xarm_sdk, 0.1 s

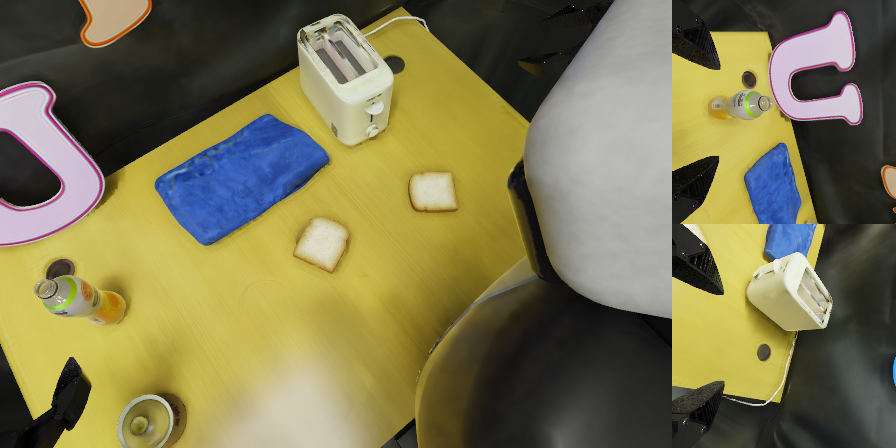R 368 -454 243, 75 29 -60, 37 -93 1, 92. L 378 456 256, 77 -28 -57, -37 -93 -4, 92. Camera 124 163 810, 29 -22 -93, -61 -79 0
right.set_servo_cartesian([367.5, -454.5, 243.1, 178.9, -53.2, 22.5])
right.set_gripper_position(850)
left.set_servo_cartesian([377.6, 456.1, 256.4, -176.0, -54.8, -24.7])
left.set_gripper_position(850)

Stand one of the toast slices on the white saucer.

right.set_servo_cartesian([367.5, -444.1, 239.3, 178.0, -53.0, 25.5])
